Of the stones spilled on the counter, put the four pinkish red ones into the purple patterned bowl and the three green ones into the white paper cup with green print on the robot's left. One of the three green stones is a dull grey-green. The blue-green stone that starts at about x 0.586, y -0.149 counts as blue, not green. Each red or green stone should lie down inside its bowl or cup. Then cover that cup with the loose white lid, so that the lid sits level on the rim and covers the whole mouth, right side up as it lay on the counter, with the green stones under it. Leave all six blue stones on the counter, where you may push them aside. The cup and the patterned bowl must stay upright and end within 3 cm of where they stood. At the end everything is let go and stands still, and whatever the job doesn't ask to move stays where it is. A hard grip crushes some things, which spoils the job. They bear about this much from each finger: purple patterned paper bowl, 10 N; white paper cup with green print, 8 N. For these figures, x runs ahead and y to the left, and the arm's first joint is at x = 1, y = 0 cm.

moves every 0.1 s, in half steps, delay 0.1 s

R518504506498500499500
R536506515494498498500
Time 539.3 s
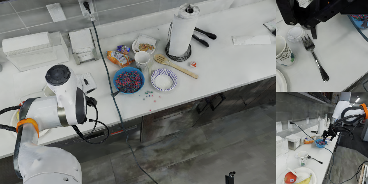C563 R437707341493598520405487528088e468613216

R564512525492498497500
R585514536492498497500
R587512537491498496500
R590512540491496496500
R590510540491496496500
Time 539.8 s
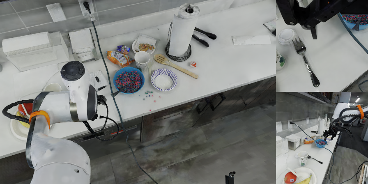C563 R448710345493598518405488529088e469612220

R593510539491496496500
R572506531491496496500
R572508531491496496500
R576508532491494496500
R588510536491494496500
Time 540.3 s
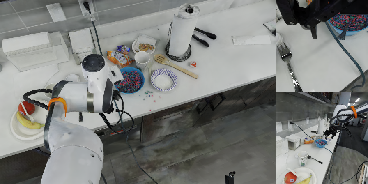C563 R462712351494599515405490529088e470612227

R575506531491496496500
R577508530491496496500
R579510534491496496500
R588512536491496496500
R573508529492496497500
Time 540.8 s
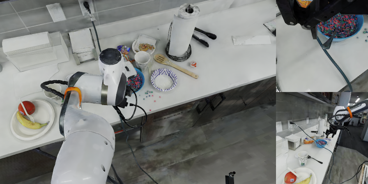C563 R475715356495599512404492528088e472613235

R577510530491496496500
R581510532491496496500
R590512537491496496500
R575508531491496496500
R577510530490496497500
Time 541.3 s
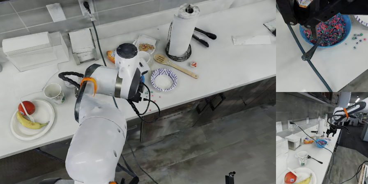C563 R489717362497599510404494528088e474614243

R581512532490494497500
R588512536490494497500
R594514538488494496500
R590516537488496496500
R578514533491496496500
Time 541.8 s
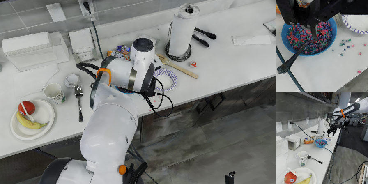C563 R503720367498600506404496528088e477617252

R554508525492496497500
R546506519491496496500
R541502515490496497500
R539500514491496496500
R539500511492496497500
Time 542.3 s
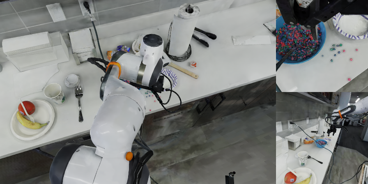C563 R511723371499600503404498527088e480620259

R536500509492496497500
R532500507494496498500
R532500507494496498500
R531500505494496498500
R528500506496496499500
